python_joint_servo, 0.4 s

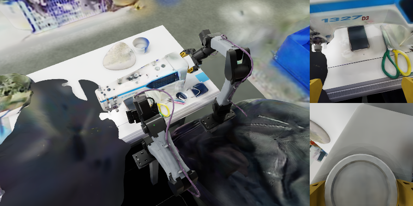R joints -15 92 69 -58 -46 70, 326 -173 170, 29 67 -69, -92 0 -39, 77. L joints 1 23 42 -64 8 8, 158 191 204, 71 -12 -70, -17 -99 0, 93. Camera -317 379 1100, 46 -25 -85, -48 -88 0
right.servo_j([-0.260, 1.600, 1.196, -1.010, -0.803, 1.220])
right.gripper.move(0.077)
left.servo_j([0.014, 0.396, 0.731, -1.111, 0.131, 0.135])
left.gripper.move(0.093)

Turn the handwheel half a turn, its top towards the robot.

right.servo_j([-0.294, 1.391, 0.865, -0.521, -0.909, 1.222])
right.gripper.move(0.064)
